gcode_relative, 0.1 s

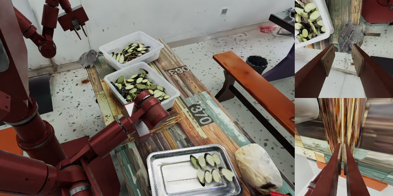R 346 -164 33, -7 28 -96, 7 -95 -29, 2. L 289 463 173, 25 -9 -96, -97 -3 -25, 28. Camera 207 -660 751, 27 65 -71, 92 -39 -1

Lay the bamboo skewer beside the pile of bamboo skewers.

T2 G91 G1 X0.0 Y0.0 Z0.0 A0.0 B0.0 C0.0 S27.9
